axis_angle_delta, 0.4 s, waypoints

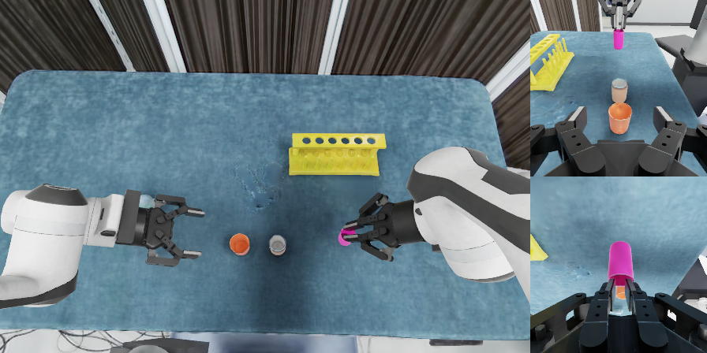R 326 -152 156, -2 63 -77, -100 -6 -2, 14. L 296 165 137, 8 -89 -45, -100 -9 1, 75. Camera 137 -2 859, 38 5 -92, 10 -99 -1

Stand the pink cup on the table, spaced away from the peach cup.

right position: 0.0 -2.8 -5.0; rotation: 0.24 0.56 0.79 2.3
left position: 0.0 0.0 0.0; rotation: -0.36 0.66 0.66 0.1; gripper: 7.5
